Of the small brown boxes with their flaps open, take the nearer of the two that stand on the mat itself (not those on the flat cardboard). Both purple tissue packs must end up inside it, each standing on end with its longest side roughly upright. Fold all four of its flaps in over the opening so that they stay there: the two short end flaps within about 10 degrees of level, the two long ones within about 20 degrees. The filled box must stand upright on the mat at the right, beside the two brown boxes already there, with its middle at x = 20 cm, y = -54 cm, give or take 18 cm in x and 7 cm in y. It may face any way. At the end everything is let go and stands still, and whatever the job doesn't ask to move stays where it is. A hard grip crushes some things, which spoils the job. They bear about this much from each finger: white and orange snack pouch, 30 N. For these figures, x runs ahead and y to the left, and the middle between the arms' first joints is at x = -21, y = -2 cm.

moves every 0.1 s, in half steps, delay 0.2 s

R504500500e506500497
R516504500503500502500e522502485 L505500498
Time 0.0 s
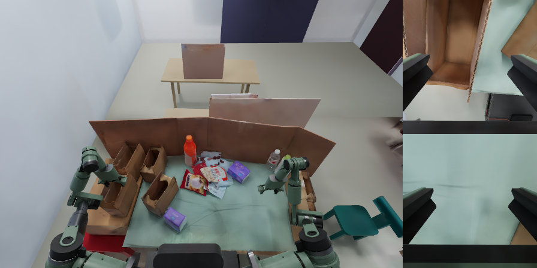C548 R602776376496600502600504502077e625751329 L379746372500600501600500504077e344723344

R534506501509500505500e545502470 L505500498
R552502502513500505500e567498455
R564496500516500504500e584492444
R571486497518500505500e597482435
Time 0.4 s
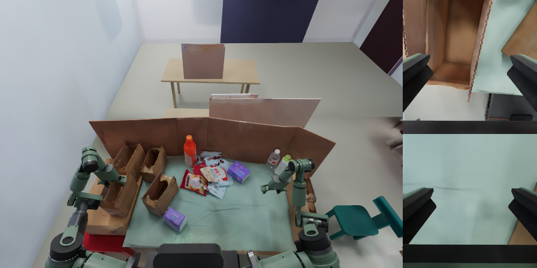C548 R609775377493599509600507503077e634750323 L379746372500600501600500504077e344723344

R573472493519496506500e604470426
R567460487520492505500e611456418
R555446481520490505500e610442415
R541430480521488503500e605426417
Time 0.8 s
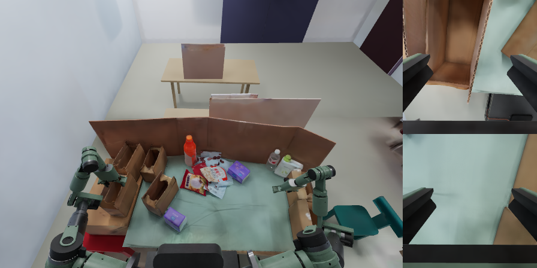C548 R624769376488596524599510508077e655743309 L379746372500600501600500504077e344723344

R519424474520484505500e596416421
R498422467515480506500e584408428
R481422464511478504500e574400443
R464430459507478504500e561400454
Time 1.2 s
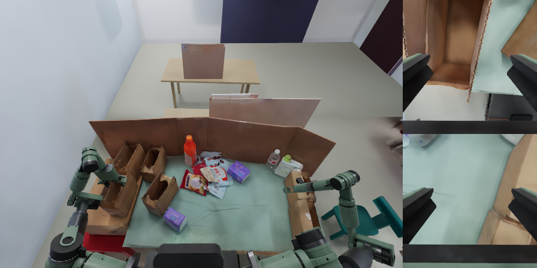C548 R629754372483592536597510520077e674729295 L379746372500600501600500504077e344723344

R456440459503480506500e546406464
R454450460501480507500e534418473
R455462463499484506500e523432483
R464474470497488505500e517450491
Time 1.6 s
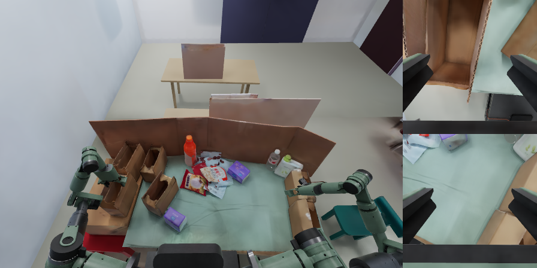C548 R622739364473589537592512537077e686709286 L379746372500600501600500504077e344723344

R480488482498494503500e507470495
R492498493e504490498
hold
hold
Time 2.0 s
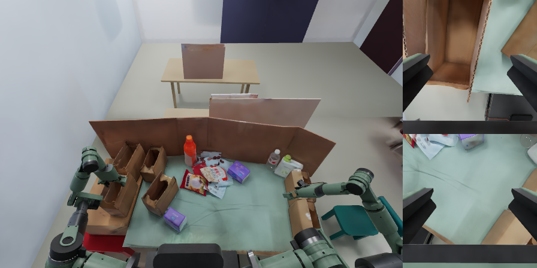C548 R615734359468588535589514544077e689699283 L379746372500600501600500504077e344723344

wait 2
R506498501498502499500e502490501
R519494506498502496500e507470499
R537488516495504493500e512446500
R554480526493506489500e513422505
